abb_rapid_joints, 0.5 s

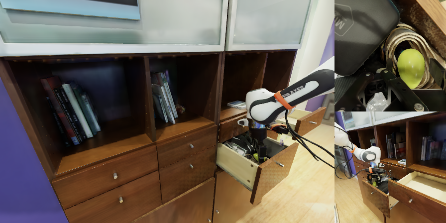R joints -2 0 6 -135 -2 123 -47, 439 27 -173, -21 -3 -98, -79 59 15, 58. Camera 55 626 309, 89 -29 -34, -33 -94 -6
MoveAbsJ [-2.4,-0.4,6.4,-135.4,-2.2,123.3,-47.0], vmax, fine, tool0;
g_MoveTo 57.9;

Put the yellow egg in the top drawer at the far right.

MoveAbsJ [-2.4,-0.6,6.4,-135.4,-2.1,123.3,-46.9], vmax, fine, tool0;
g_MoveTo 13.5;
